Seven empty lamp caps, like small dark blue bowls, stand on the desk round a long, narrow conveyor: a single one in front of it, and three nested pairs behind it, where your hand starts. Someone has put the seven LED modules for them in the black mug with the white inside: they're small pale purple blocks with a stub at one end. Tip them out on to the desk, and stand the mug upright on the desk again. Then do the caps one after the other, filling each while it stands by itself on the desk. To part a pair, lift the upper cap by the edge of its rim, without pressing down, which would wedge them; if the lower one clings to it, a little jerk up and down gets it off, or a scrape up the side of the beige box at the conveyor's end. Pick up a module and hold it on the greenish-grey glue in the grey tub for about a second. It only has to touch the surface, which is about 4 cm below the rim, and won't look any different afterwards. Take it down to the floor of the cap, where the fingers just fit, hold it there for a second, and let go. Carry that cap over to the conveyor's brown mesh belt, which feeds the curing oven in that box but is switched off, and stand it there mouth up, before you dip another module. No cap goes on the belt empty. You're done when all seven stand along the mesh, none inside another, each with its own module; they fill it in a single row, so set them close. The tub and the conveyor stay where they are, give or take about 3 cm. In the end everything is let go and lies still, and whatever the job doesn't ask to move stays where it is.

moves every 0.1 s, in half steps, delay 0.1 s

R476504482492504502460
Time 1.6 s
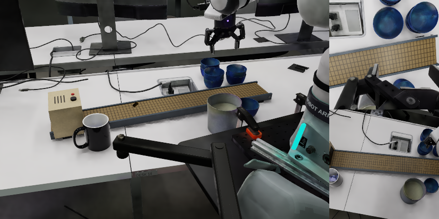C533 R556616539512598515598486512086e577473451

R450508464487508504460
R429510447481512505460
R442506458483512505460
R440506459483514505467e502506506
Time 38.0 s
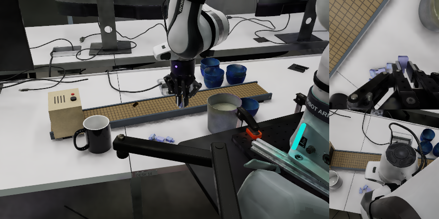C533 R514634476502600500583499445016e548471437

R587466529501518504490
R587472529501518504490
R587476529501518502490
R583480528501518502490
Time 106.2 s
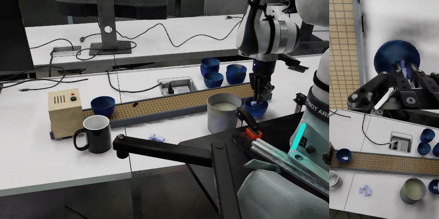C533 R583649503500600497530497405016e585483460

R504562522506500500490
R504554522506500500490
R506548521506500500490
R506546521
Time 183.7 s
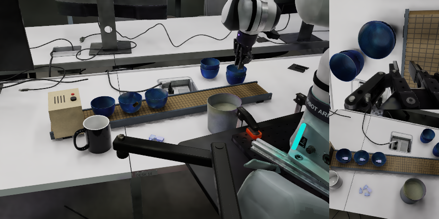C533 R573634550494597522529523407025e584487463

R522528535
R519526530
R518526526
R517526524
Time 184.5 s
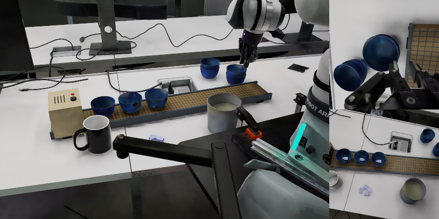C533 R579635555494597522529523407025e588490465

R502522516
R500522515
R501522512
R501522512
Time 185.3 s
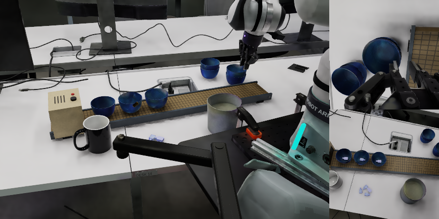C533 R581638557493598521530522407025e589494466

hold
R498496499
R499496496
R501496496
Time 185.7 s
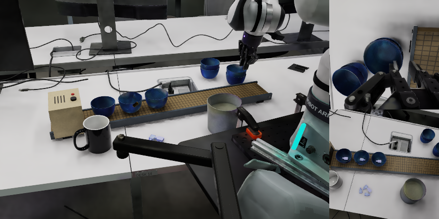C533 R580639558493598521530522407025e590495467

R501496496
R501496496
R501496496
R501496496
R501496496
R498510499
R496522501
R497526503
R495534505
R494536510
R496536516
R495534520
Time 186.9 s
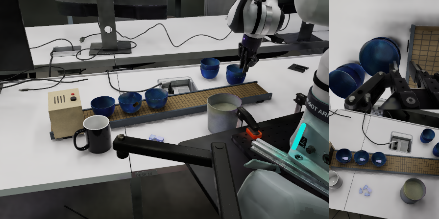C533 R580642557493598519530521407025e590496467

R495532520
R495532520
R495530520
R495524520
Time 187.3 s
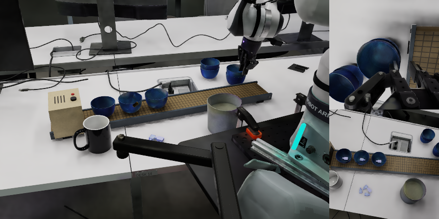C533 R580645557493598519530520407025e590499468

R495518518
R495514518
R494512516
R496512516
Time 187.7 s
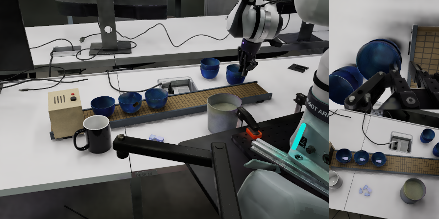C533 R580646558493598519530520407025e590500469

R497512513
R499510511
R502506506
R503502503
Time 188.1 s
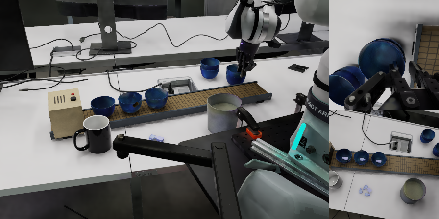C533 R579647559493598520530521407025e589502469

hold
R502496499
R501496498
R501498498
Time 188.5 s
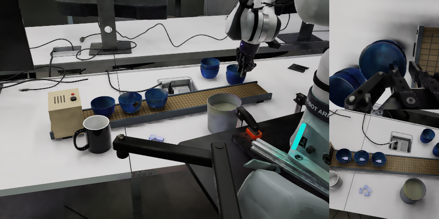C533 R579648560493598521530522407025e589503470

R499498498
R499498496
R499498496
R499498496
R499498496
R499498496500500500475
R499498496500500500475
R499498496500500500477
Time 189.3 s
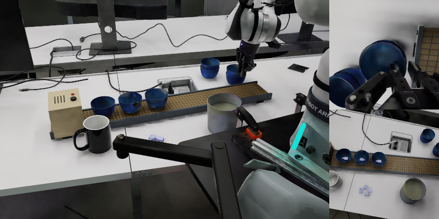C533 R579648560493598521530522407017e589503470

R501498498500500500488
R501498498500502500495
R501498498500502500495
R501498498500500500495
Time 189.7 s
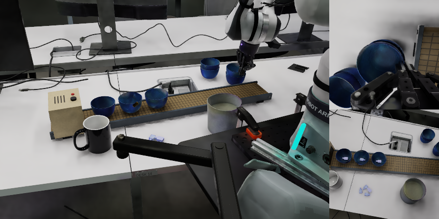C533 R579648560493598521530522407004e589503470

R501498496
R501498496
R501498498
R501496498
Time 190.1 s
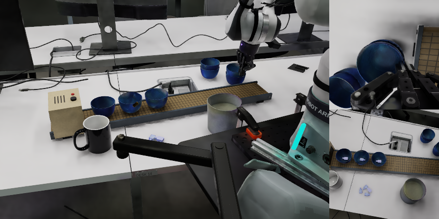C533 R579648560493598521530522407004e589502470

R500452500
R499408498
R499414498
R500434492
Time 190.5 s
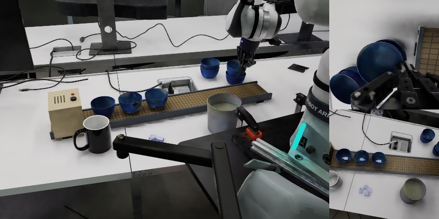C533 R579644561493597522530523407004e589500469

R499468484
R499494484
R500504485
R499506490
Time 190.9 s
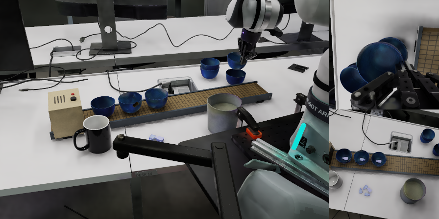C533 R579636561494597523531524408004e588493466

R501502496
hold
hold
R501496504
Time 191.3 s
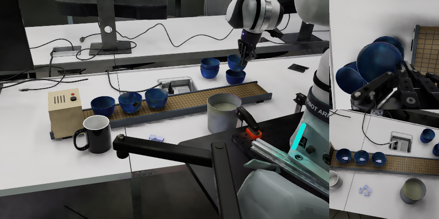C533 R579637559494598521530522407004e588493466

R499496504
R499498504
R499500504
R499500504
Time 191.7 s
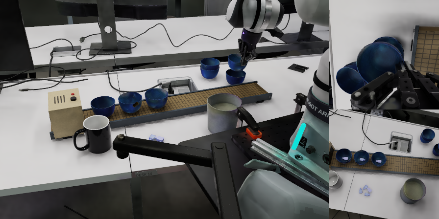C533 R580636559493598521530522407004e589493466

R499502502
R497502503
R497502503
R497502503
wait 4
R504500472
R508498442
R511496416
R512490397
R513482386499498498496
R512478382
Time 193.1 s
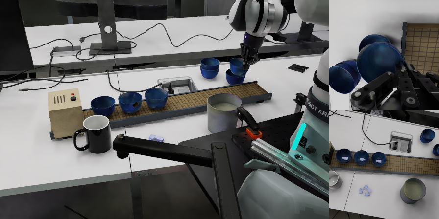C533 R580638553493598520529521407004e590491465

R514476382
R514478380
R516480381
R516484381501498498496
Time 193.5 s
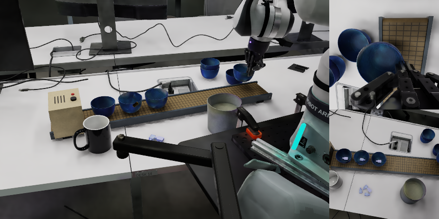C533 R582638538493598518529519406004e591485462

R517486383
R515486385
R516492387501496498496
R516496387
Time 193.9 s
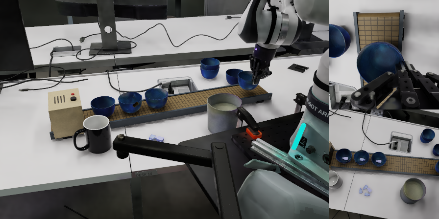C533 R584639521493598517528518406004e593481459

R516498396
R515508400
R514514409503498497496
R509510431
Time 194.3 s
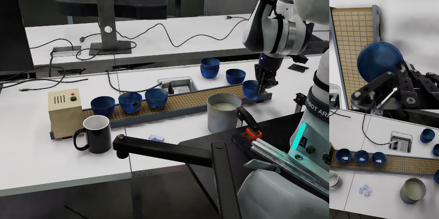C533 R585642509494599516529517406004e595480458

R509520445
R511526457
R511528466503496497496
R513532473
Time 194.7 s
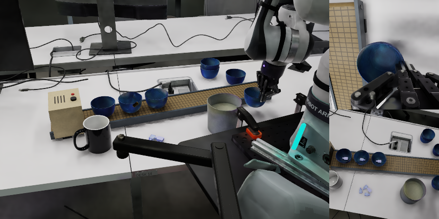C533 R586645499494599515528516406004e595482459

R512528482
R512526490503496497496
R512524497505496496496
R511522501505496496496
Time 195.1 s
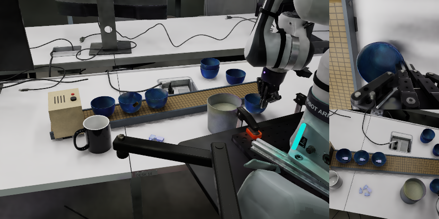C533 R586649496494599514528515405004e596486461

R511522503505496496496
R511522501505496496496
R511518503505496496496
R511512503505496496496
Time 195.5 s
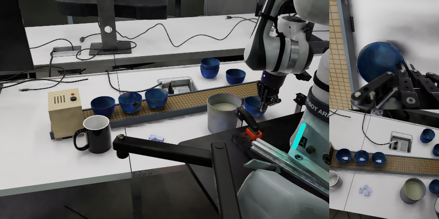C533 R586652495494599514528515405004e596488463

R509508504505496496496
R510504506505496496496
R509502504505496496496
R509502502505496496496
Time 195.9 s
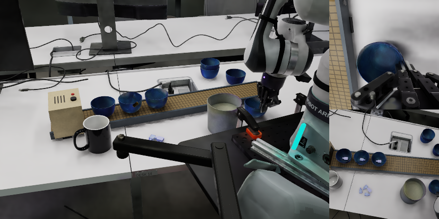C533 R586653496494599515529516406004e596490464

R504502501
hold
hold
R498498499
